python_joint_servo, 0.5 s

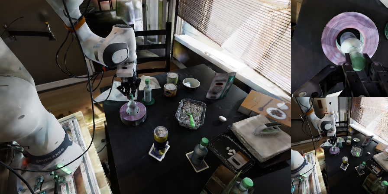R joints 5 -1 16 -157 0 156 99, 371 137 158, -1 0 -100, 98 21 -1, 26. Camera 155 -401 647, 37 66 -66, 86 -52 -3
arm.servo_j([0.079, -0.009, 0.272, -2.738, 0.003, 2.725, 1.736])
arm.gripper.move(0.026)

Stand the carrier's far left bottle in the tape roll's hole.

arm.servo_j([0.074, -0.009, 0.283, -2.740, 0.003, 2.729, 1.741])
arm.gripper.move(0.005)
